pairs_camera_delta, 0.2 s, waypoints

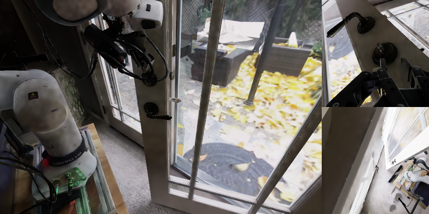R -63 -136 543, 11 39 91, -67 -65 36, 31. Camera 564, -3 -81 -58

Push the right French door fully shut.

position x=+5 y=-16 z=+7 rotation rx=+1.2 ry=+1.2 rz=-0.3 grip=+1
